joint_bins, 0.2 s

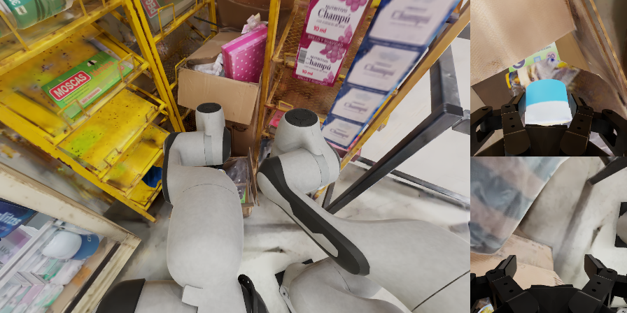R joints 1 -42 1 -154 0 112 45, 325 -222 314, -1 -1 -100, -100 -2 1, 85. L joints 83 -19 -108 -117 -20 114 -103, 465 -37 239, -12 6 -99, 67 -73 -12, 55. Camera 93 16 952, 50 -18 -84, -34 -94 0

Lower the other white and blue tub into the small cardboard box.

128 128 128 128 128 128 128 255 133 125 121 120 122 138 132 46
